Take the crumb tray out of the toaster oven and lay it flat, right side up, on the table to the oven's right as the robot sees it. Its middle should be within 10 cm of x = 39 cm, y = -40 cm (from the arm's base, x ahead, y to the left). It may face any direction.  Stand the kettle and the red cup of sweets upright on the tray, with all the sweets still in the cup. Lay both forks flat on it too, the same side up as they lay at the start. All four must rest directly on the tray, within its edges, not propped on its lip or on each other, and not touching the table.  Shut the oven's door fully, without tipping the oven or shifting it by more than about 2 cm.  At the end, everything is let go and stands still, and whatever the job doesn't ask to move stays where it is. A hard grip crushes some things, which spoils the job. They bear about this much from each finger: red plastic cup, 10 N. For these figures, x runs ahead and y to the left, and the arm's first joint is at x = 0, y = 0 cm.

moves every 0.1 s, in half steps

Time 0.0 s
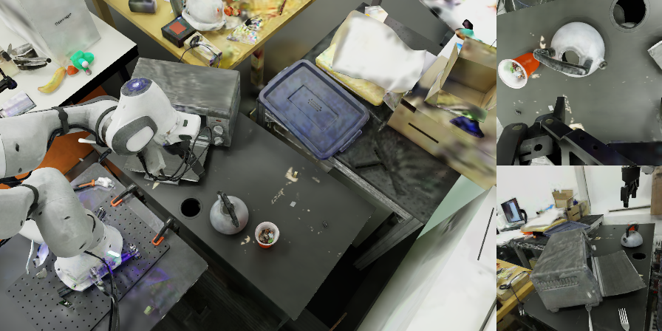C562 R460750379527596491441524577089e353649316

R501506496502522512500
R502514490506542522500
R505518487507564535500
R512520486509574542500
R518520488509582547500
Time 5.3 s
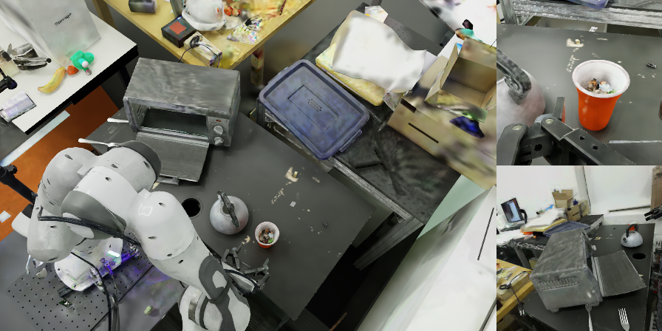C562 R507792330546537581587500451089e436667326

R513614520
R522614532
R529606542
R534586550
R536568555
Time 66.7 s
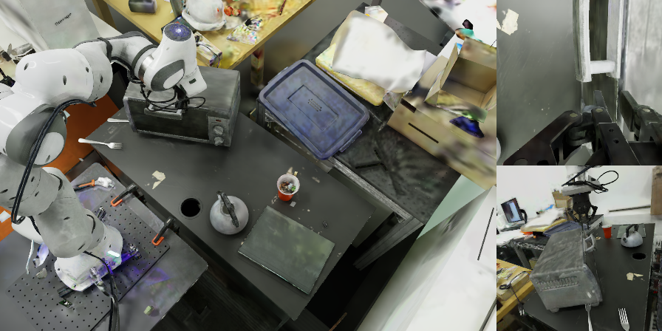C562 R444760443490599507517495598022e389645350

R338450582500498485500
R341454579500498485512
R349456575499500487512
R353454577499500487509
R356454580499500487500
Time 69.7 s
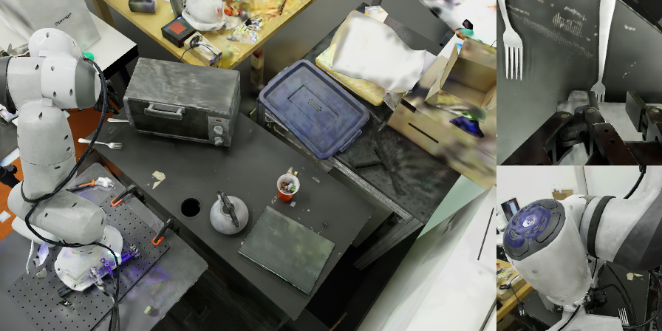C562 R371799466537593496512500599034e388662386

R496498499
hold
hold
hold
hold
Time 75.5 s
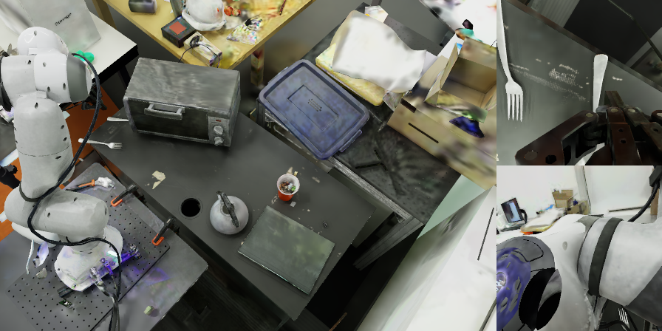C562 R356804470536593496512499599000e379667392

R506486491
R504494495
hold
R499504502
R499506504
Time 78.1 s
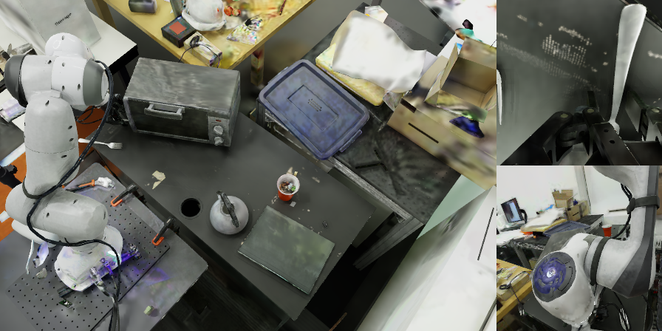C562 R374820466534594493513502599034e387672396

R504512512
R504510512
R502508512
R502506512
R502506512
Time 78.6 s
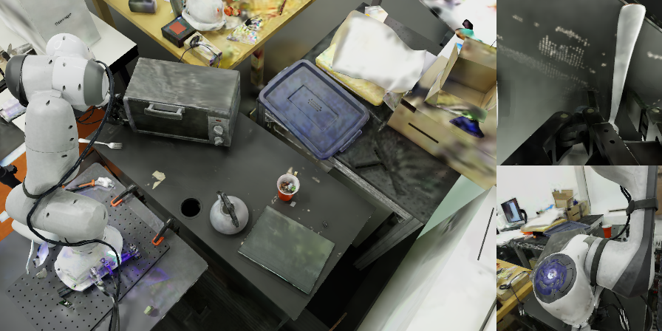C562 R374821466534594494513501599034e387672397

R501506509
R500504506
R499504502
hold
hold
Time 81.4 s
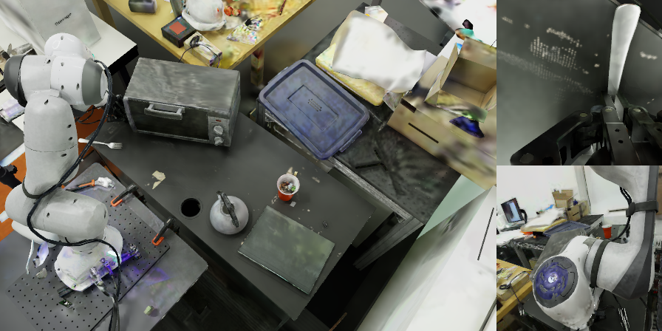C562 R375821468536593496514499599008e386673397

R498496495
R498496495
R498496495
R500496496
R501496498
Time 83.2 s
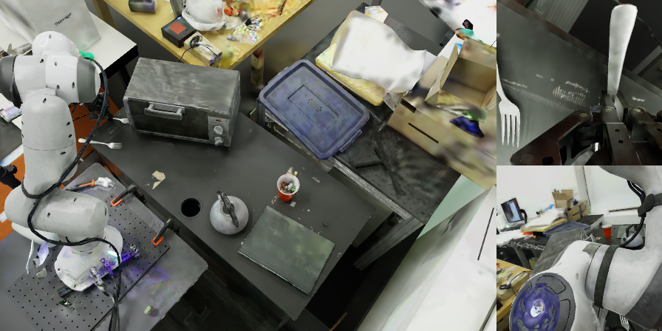C562 R358817467534594493513503599008e381672397

R476400523506504496492
R486388518506500496492
R495412513504500495492
R501440509504500495492
R505468504
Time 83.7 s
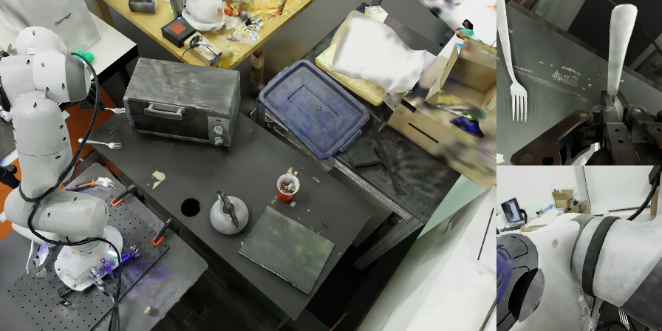C562 R355803470534594494514501599008e379667392

R504484501
R504488500
R504488501
R503486503
R504488501
R504490501
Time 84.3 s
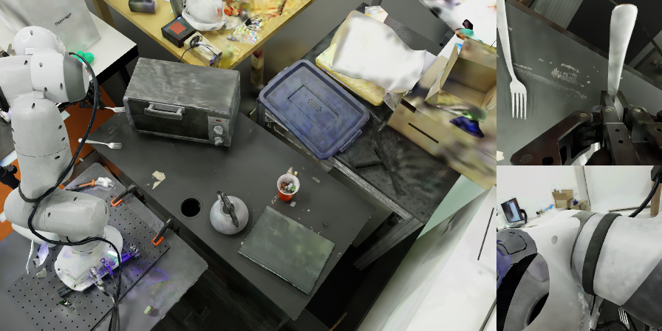C562 R355802470535594495514501599008e378666392

R503494499
hold
hold
hold
hold
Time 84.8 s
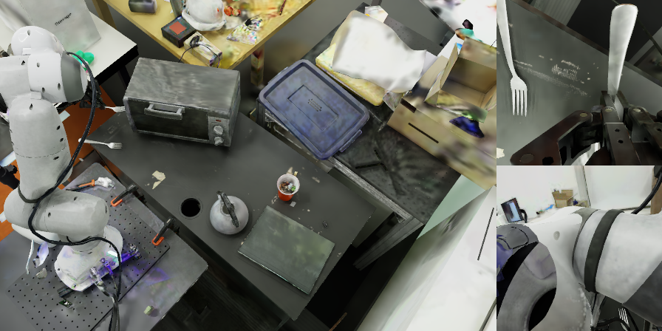C562 R355802470536593495514500599008e377665391

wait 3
Re473496493
Re445490487
R496500505
R494494504
R497494503
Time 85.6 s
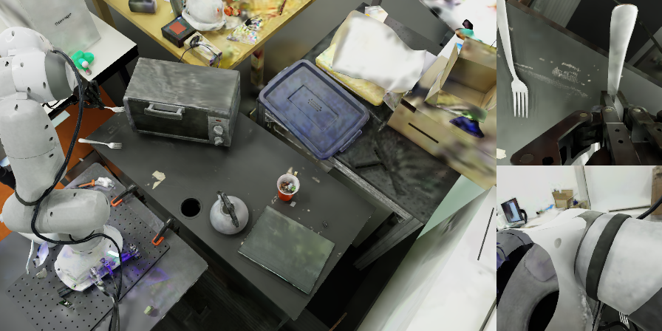C562 R354802470536593495515500599008e371665390

R506500502
R508504501
R505506498
R499504497
R494502498
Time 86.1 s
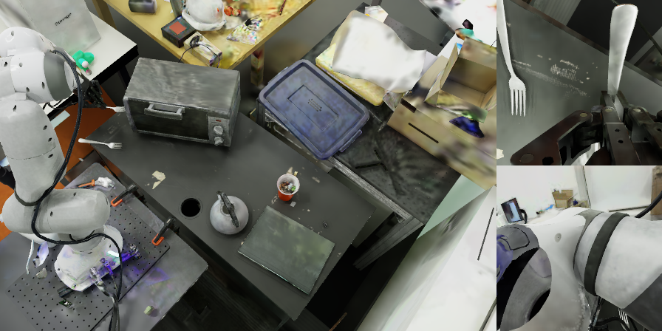C562 R356802470535593495514500599008e371664389

R494500500
hold
hold
hold
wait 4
R495484459503510514492
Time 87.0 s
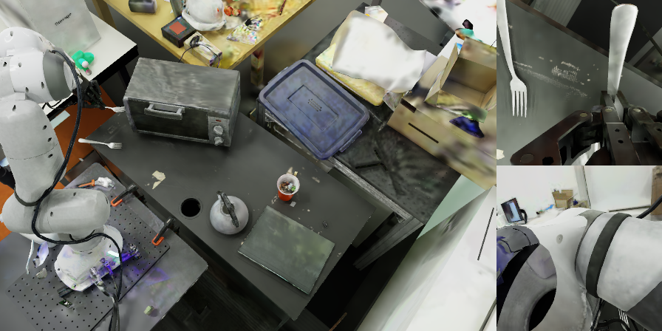C562 R355802470535594495515500599008e371663387

R490470416506518528492
R487434381519528540492
R492398357529534546492
R499354357545540544492
R505324362555544539492
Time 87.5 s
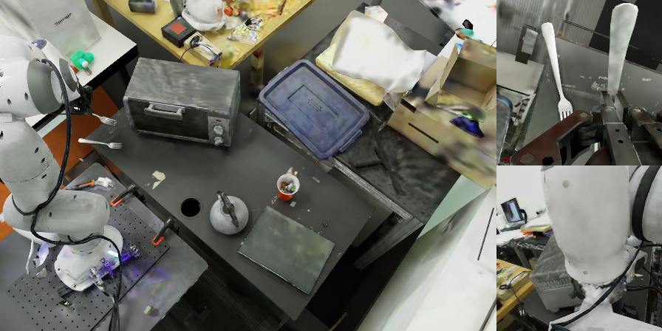C562 R349793456509600501533496594008e375651371

R540332367544546535492
R569344375532544534492
R620380382503540536492
R651420381477534540492
R669454384457530548492
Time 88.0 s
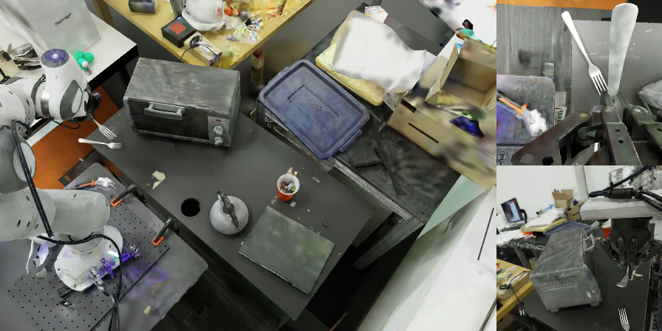C562 R366767432484598511563502578008e378643324

R672470394446526554492
R677478403440526554492
R681478413435526554492
R687482420435526549492
R696492423433524544492
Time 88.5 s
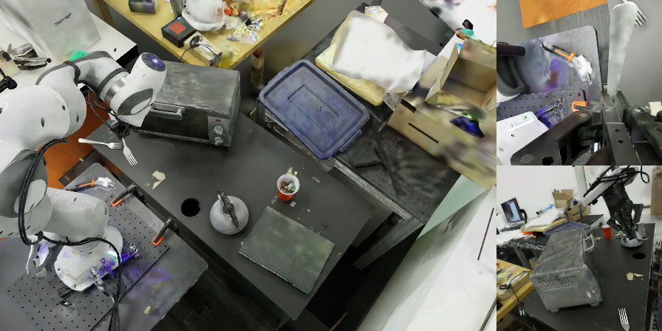C562 R394761413451586488566546559008e385644324

R703504422434520532492
R708514415434516521492
R710522411437514507492
R708524404440512500492
R708522400443510492492
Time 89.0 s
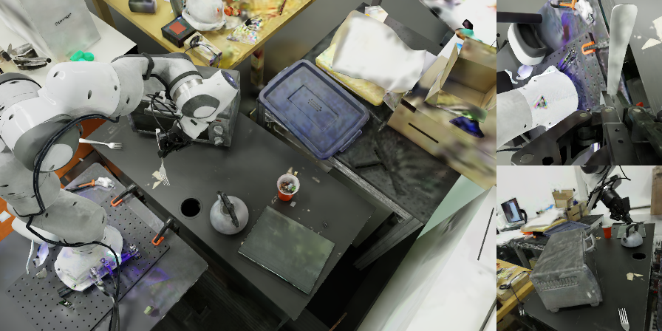C562 R432762394436571471565571527008e398648352

R708520396444510490492
R706518395444510489492
R706518393444512489492
R706522393448510486492
R704528394450510484492
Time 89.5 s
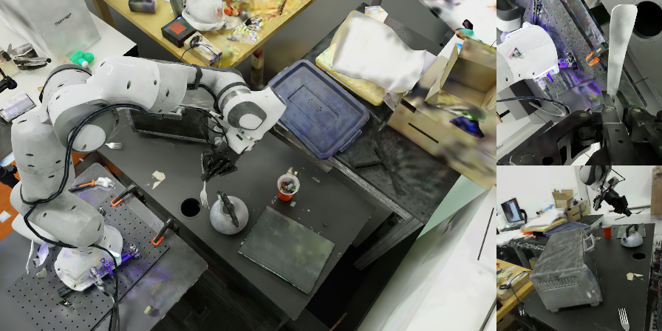C562 R468765375439568459574567501008e412658368

R699546396459508479492
R693562400467504474492
R687590404481500462492
R683610407491494453492
R675622408500490446492
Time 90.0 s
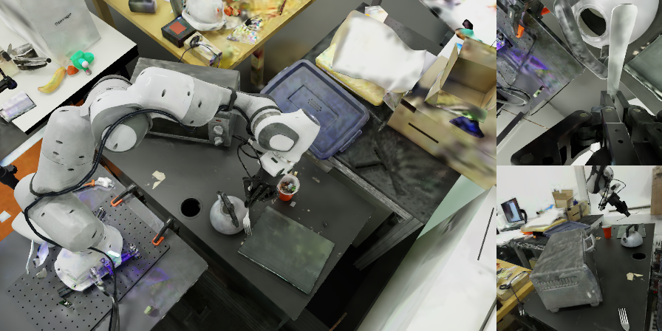C562 R502779358455577456588547492008e427671373

R666628409506490442492
R657632410510488442492
R648638410512490442492
R626638421514490449492
R608638433513492458492
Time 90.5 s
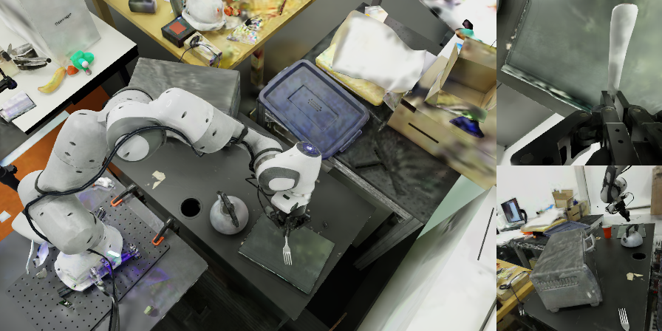C562 R532801343492592462600509500008e434678371

R566620459509494473492
R533602481505496487492
R512576498
R504556506
R502538505
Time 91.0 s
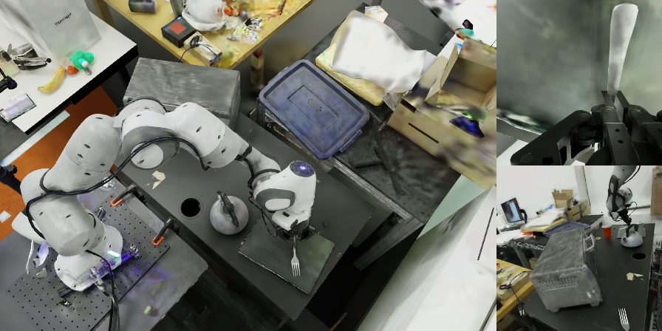C562 R538813339502593464600499502008e440684370

R504530501
R503526499
R503526499
R503534499
R503540499
R503540497
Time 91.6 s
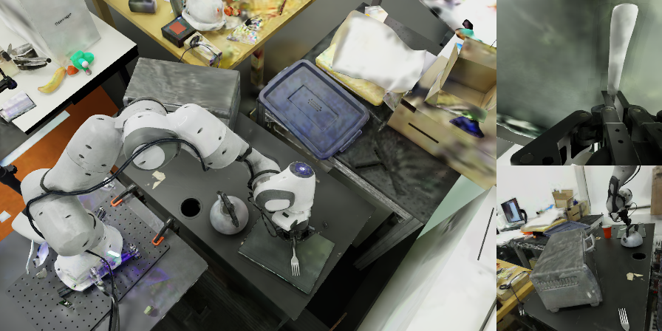C562 R538815339502593465600499502008e440685370

R505536498
R505530498
R504524500
R504520500
R504520500
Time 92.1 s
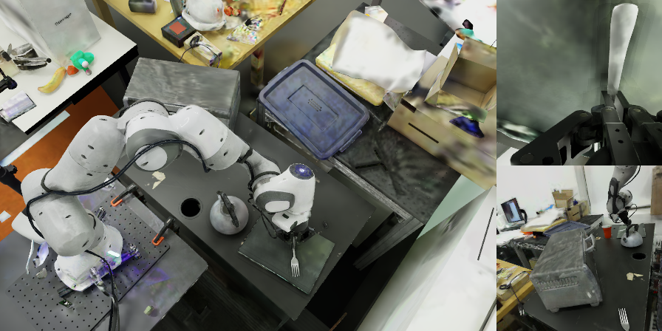C562 R538817339502593464600499503008e441686370

R504520500
R503518499
R503512499
R503506499
hold
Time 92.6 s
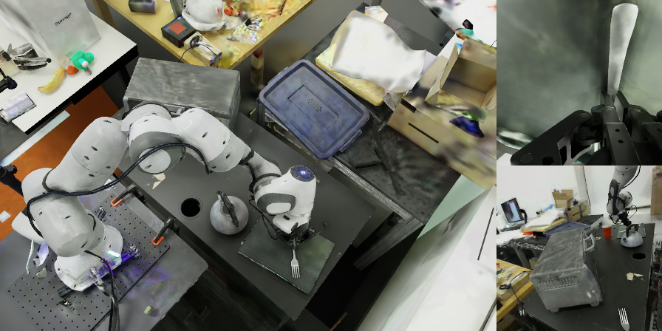C562 R538820339501594465600500503008e443688369

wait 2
R498496499
R496498499
R496498499
R496498499
R496498499
R496498499
R496498499
R496496499497500501516
R496496499497500501516
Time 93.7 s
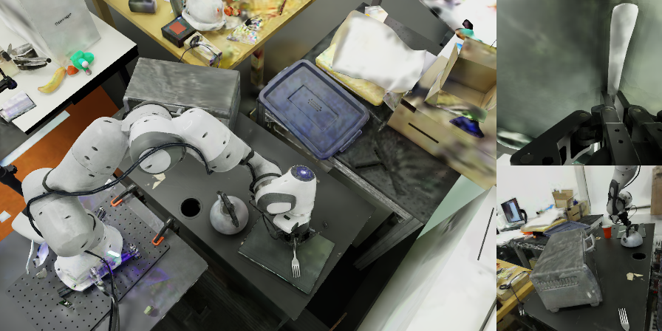C562 R539820339501594465600500503013e443688369

R496496499497500501515
R496498499499500502506
R495464507
R495430513
R476388523500496500500
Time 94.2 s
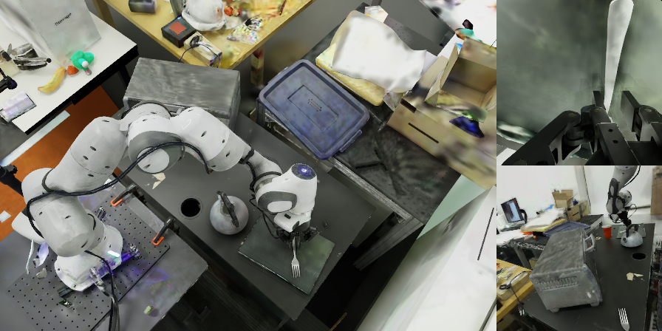C562 R539818339501593464600500504024e442687369

R454358533502490501500
R418344543504484501500
R387340550507478505500
R367346552509474506500
R356350552510472506500
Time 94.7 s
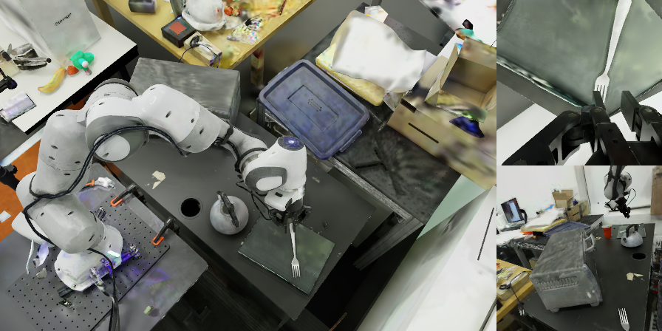C562 R531788346507592463599499517024e425666365

R348368558511470504500
R342386562513470505500
R331414573513470505500
R324436580514470503500
R316462588514468503500
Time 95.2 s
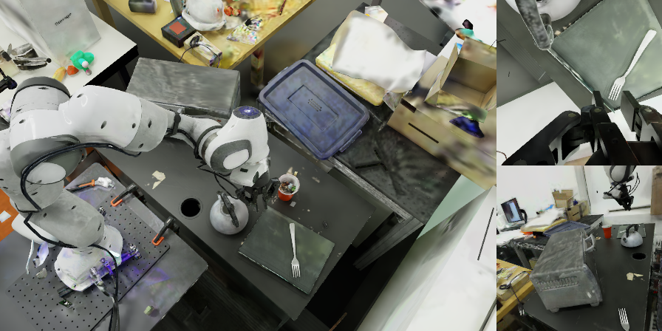C562 R506769357513593465593501536024e402647345

R312478593514468503500
R311488595512468503510
R314490594511468500510
R317490591509468499507
R321490588508468501500
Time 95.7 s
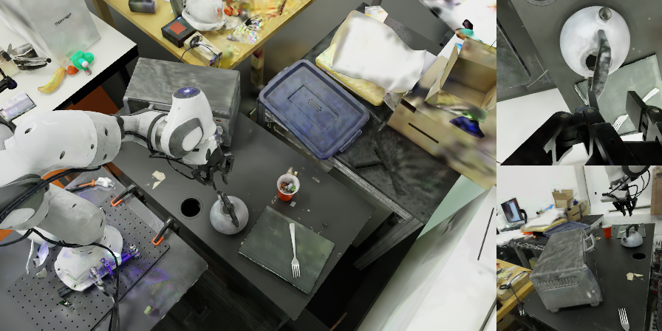C562 R474768375519594471583501556034e388644323

R323490587508468501500
R327490584506468500500
R329494583506468500500
R329500583504468500500
R329510583504470501500
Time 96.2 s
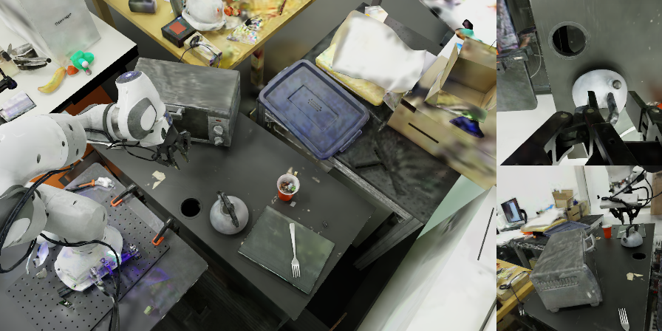C562 R443768392527594478568498574034e382646313

R329518583501470503500
R332530581499472502500
R334540582497472501500
R337552586496472500500
R340562589494472500500
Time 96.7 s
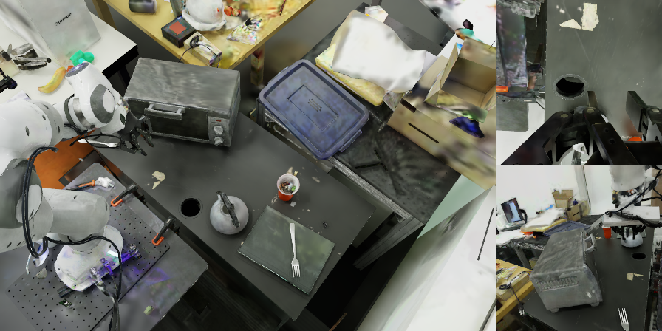C562 R412772407534593484550497587034e382645318

R340570593493474501500
R340572598493474506500
R341576602493478512500
R341578602493480517500
R339580601493482523500
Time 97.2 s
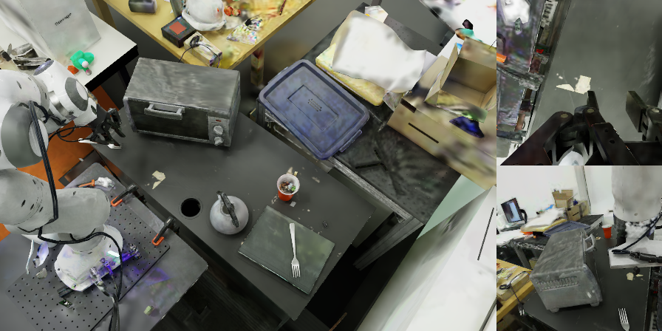C562 R386782420534593489534499594034e380643338

R337582601493484527500
R338582599492484531500
R340582600493482534500
R364574586493486529500
R389564574495488524500
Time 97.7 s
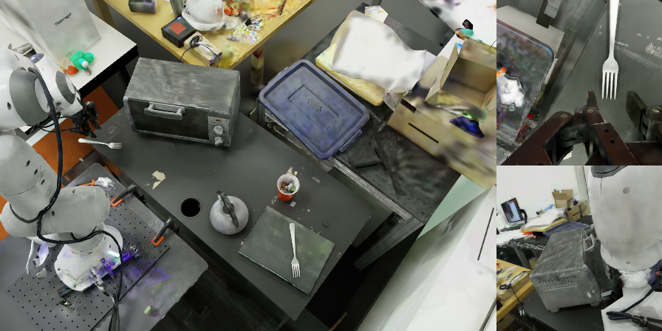C562 R356794437518598490521506597034e373648361

R428546551496492516500
R456530534497496512500
R477518521497500507500
R483510515498500506500
R485508511498500506500
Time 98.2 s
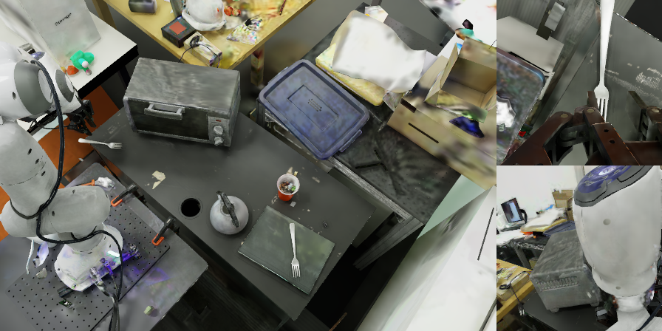C562 R351798441515598489519508598034e371651369

R486508509498500506500
R488508508
R491508505
R497506503
hold
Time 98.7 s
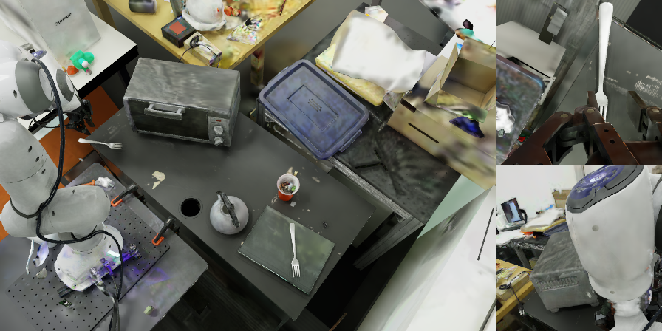C562 R349799442512598488518510598034e370651370

hold
hold
hold
hold
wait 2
R501522496
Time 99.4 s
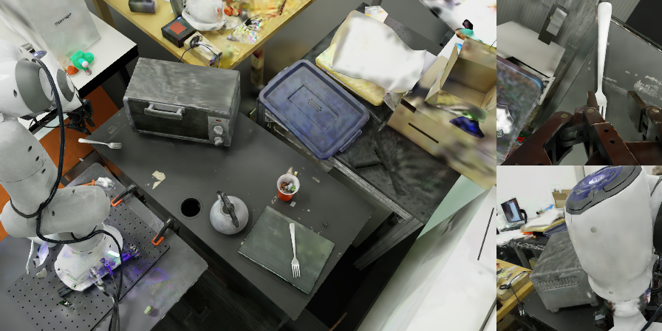C562 R349800442512599488518509598034e370652371

R502546494
R504572491
R506590490
R508590490
R509582493
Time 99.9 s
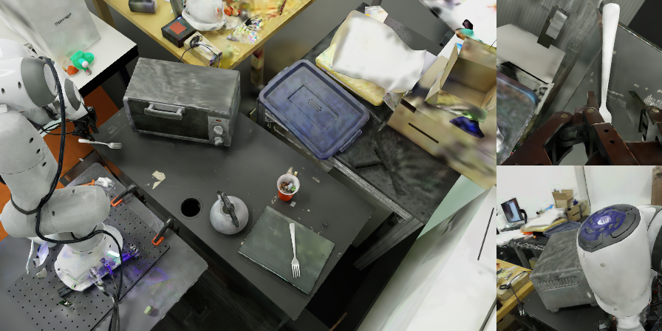C562 R349811441511599488518510598034e369656378

R506564496
R504550500
R501536503
R500528504
R500520506
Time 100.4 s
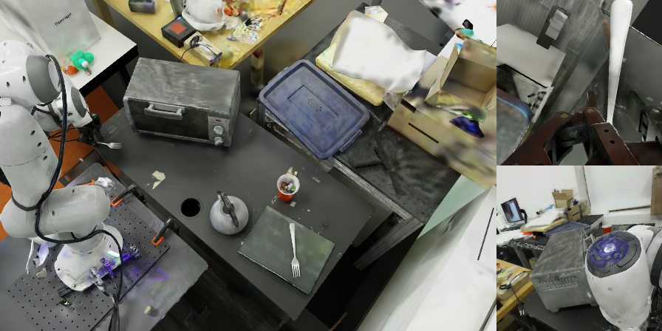C562 R350819440511599488518510598034e367660384

R500516504
R500512504
R500508504
R501506503
R501506503
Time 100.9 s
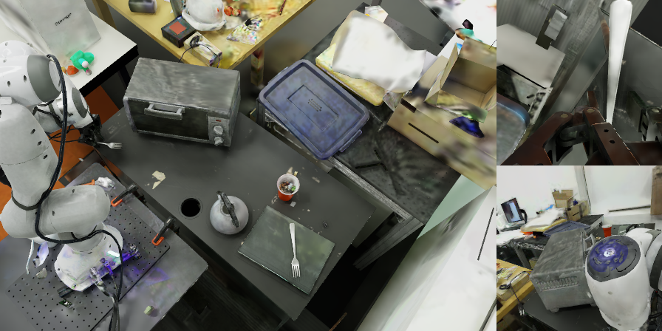C562 R350820440511599488518510598034e367661385

R501506503503502497466
R501504503503502497466
R500504500501500498469
R501504498500500500480
R501502498500500500489
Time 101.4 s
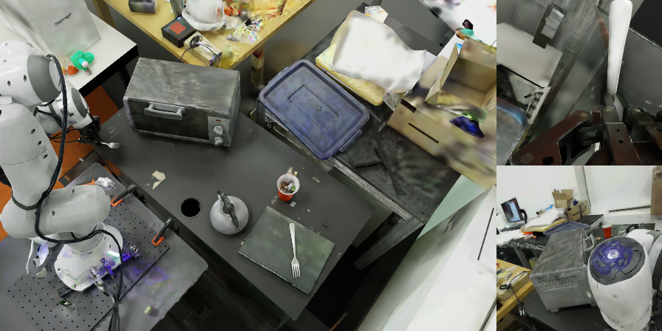C562 R350821441512599489518509598008e367661385

R501502498500500500493
R501502498500500500493
R501502498500500500493
R498478499
R497454501
R495424502
R495396502
R494386500
R496388494
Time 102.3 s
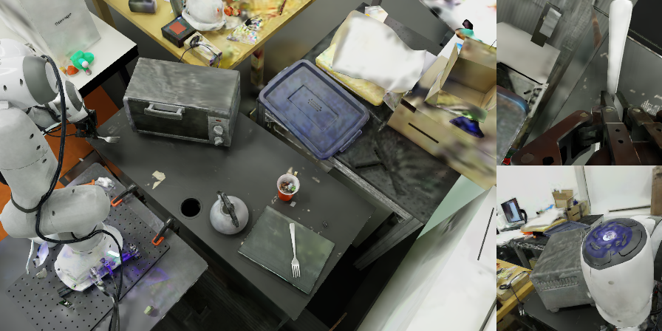C562 R349812443514599490519507598008e368657380

R500416489
R502444484
R506468481494498504493
R504478478494498504493
R504480478494498504493
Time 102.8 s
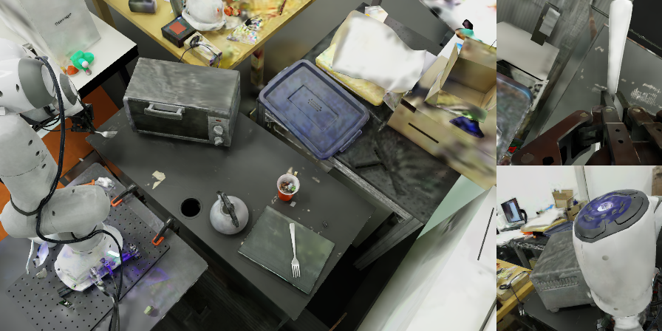C562 R349805444514599491519507598008e369654375

R504480480494498504493
R504480484
R504482491
R502488494
R500494496
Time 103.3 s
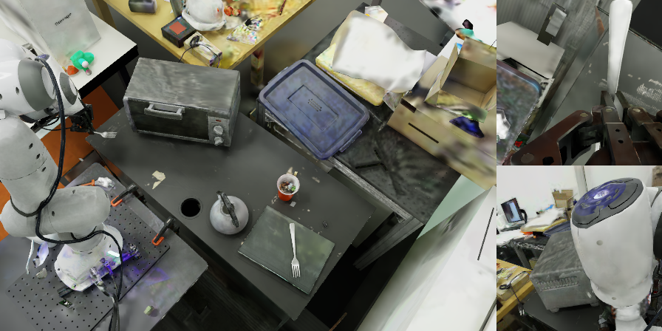C562 R349803442512599489518509598008e370653373

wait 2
R499504502
R499504504
R499504504
R499504504
R499504504
R499504504
R499504504
R536490480500504500493
R573476458500506500493
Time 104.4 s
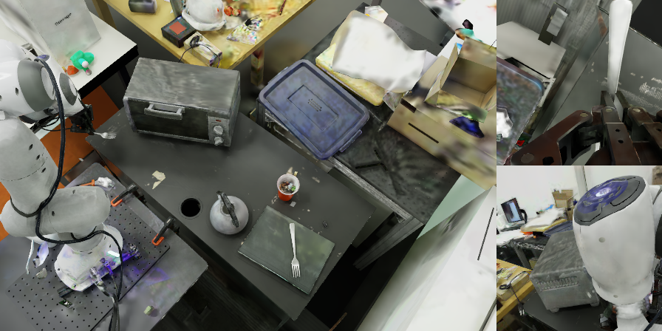C562 R350803441512599488518509598008e370652372

R618456426502510501493
R647436406502510501493
R660422391504510500493
R659416383506510500493
R657416377506510500493
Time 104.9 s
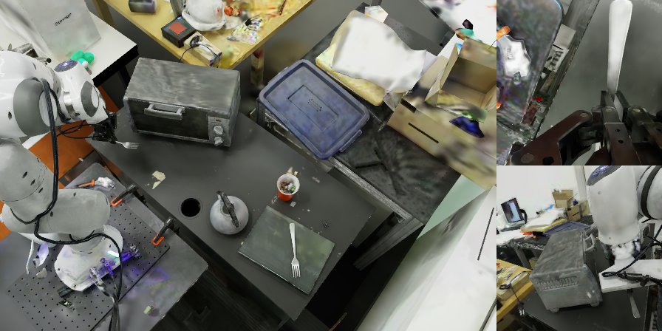C562 R375796428511598485526511596008e378646356

R655418377506508500493
R656420379506508500493
R653422382507508499493
R652424384505508498493
R651424386505508498493
